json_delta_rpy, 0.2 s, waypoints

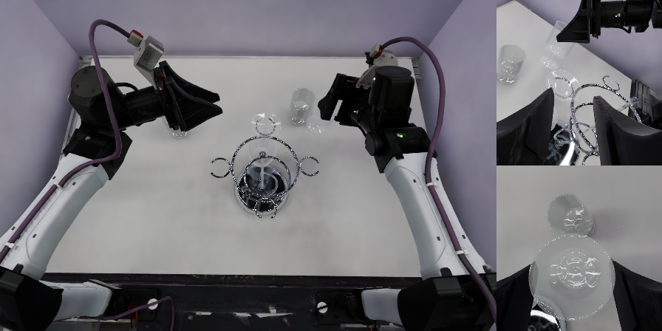R 458 -233 227, 81 19 -55, 4 -96 -28, 68. L 387 43 346, 34 -94 1, -83 -30 48, 36. Camera 71 -37 850, 35 2 -94, 2 -100 -1

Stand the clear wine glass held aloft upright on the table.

{"right": {"position": {"x": -5.4, "y": -22.1, "z": -37.3}, "rotation": {"roll": -10.7, "pitch": 0.3, "yaw": 1.4}, "grip": 0.58}, "left": {"position": {"x": 3.0, "y": 4.0, "z": -22.1}, "rotation": {"roll": 6.6, "pitch": -2.8, "yaw": -4.8}}}
